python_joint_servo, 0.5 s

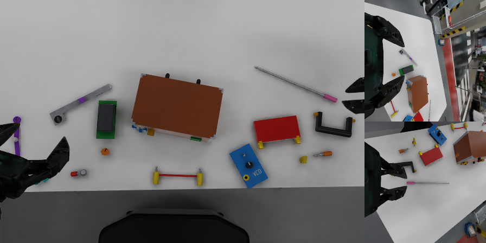R joints -63 -59 74 -60 -21 13 63, 515 -440 62, 14 32 -94, 92 -39 0, 29. L joints -53 99 -72 -143 97 19 33, 397 270 198, 68 -19 -71, -26 -97 0, 96. Camera 303 -1 843, 17 -1 -98, 2 -100 2
right.servo_j([-1.102, -1.034, 1.300, -1.046, -0.359, 0.231, 1.106])
right.gripper.move(0.029)
left.servo_j([-0.925, 1.724, -1.263, -2.504, 1.700, 0.335, 0.580])
left.gripper.move(0.096)

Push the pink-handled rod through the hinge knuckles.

right.servo_j([-1.102, -0.998, 1.307, -0.984, -0.350, 0.207, 1.108])
right.gripper.move(0.027)
